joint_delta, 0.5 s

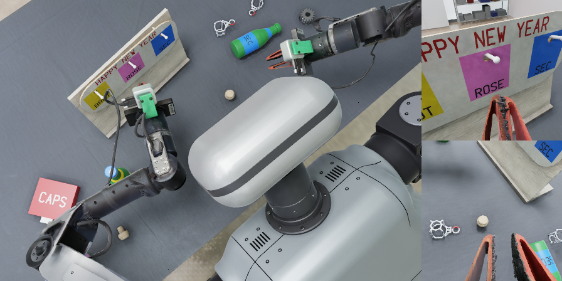R joints 11 88 -34 -43 -18 2, 303 -258 190, 48 67 -57, 87 -44 22, 13. L joints -7 153 -47 109 85 -76, 453 23 192, 90 -36 -26, -38 -92 -4, 0. Camera 90 121 1064, 18 -15 -97, -64 -76 0

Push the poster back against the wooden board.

R526420602568375618499 L515559437554526468500
